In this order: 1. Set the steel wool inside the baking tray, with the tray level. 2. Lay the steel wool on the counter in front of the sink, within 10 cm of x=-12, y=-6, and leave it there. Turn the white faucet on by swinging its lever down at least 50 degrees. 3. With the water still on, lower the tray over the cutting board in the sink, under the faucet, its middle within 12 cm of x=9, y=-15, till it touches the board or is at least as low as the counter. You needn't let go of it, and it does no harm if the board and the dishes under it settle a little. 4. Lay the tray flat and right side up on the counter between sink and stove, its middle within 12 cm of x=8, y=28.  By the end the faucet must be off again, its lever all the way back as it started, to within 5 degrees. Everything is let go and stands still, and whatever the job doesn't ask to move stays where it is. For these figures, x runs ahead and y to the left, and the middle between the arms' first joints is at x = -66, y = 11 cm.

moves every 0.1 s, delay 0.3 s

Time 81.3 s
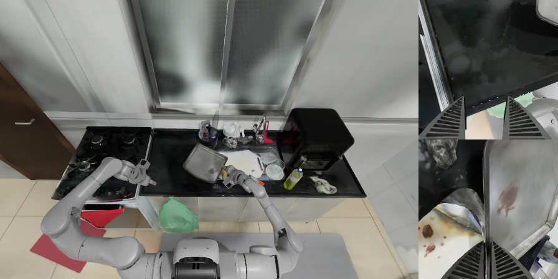C551 R529800433465562570435430529008e589755295 L412781391510595529595501467064e369677300

R464501503501505500493
R466500501501503501493
R467498502501503501493
R465500503501504500493
R467501501500503501493
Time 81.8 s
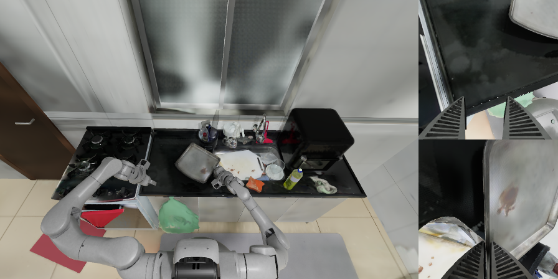C551 R516803433470562572436431534008e578760296 L412781391510595529595501467064e369677300

R469503502500504500493
R466506503499505499493
R470504501499503501493
R484512501495502500493
R493526499489501499493
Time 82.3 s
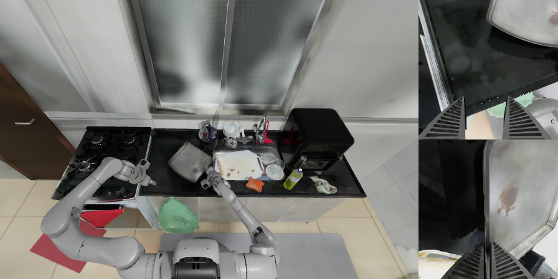C551 R500806434477562575438431538008e565764299 L412781391510595529595501467064e369677300

R493521498492499500493
R494510500497499500493
R496504499
R495501499
R495500498499499500514
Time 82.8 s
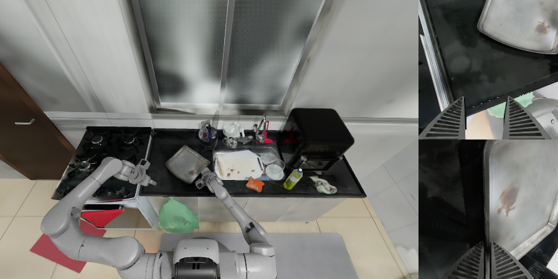C551 R494814434480569569439436547007e556763303 L412781391510595529595501467064e369677300

R495500498499499500507
R495500498499499500505
R495502497
R497502498
R499501499
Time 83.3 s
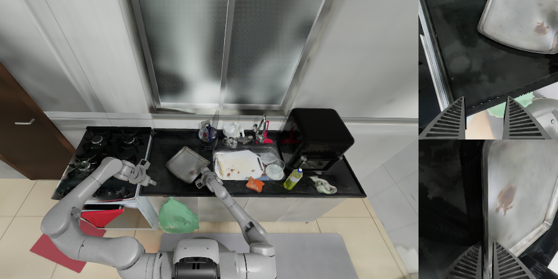C551 R494814434480570568439436547015e556763304 L412781391510595529595501467064e369677300

R502492492
R504484485
R506474482503500504518
R507468480506500507518
R509466478507500509527
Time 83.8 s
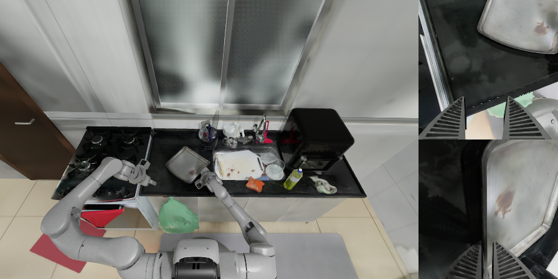C551 R493812432479571568438437547015e557763302 L412781391510595529595501467064e369677300

R508465478507500510520
R506481486504501506510
R503498493
R502501499
R503500501
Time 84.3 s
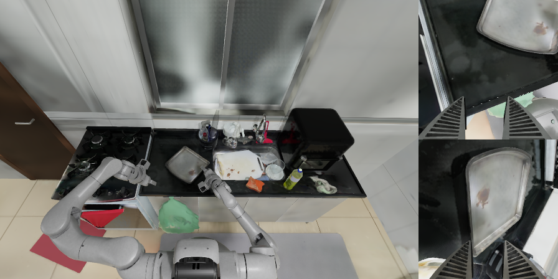C551 R496795423470560574447425539048e566766291 L412781391510595529595501467064e369677300

R503500501
R503500501
R502499501
hold
hold
hold
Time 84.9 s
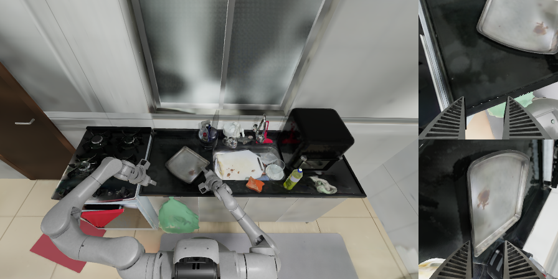C551 R496795422470559575448424540048e567766289 L412781391510595529595501467064e369677300

hold
hold
hold
hold
hold
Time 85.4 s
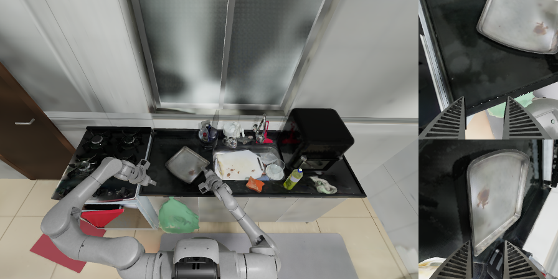C551 R496794422470559575448424540048e567766289 L412781391510595529595501467064e369677300

hold
hold
hold
hold
hold
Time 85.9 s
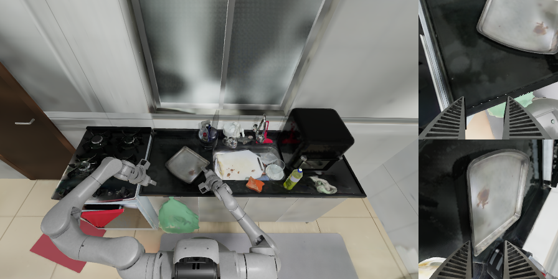C551 R497794422470559575448424540048e567766289 L412781391510595529595501467064e369677300

done
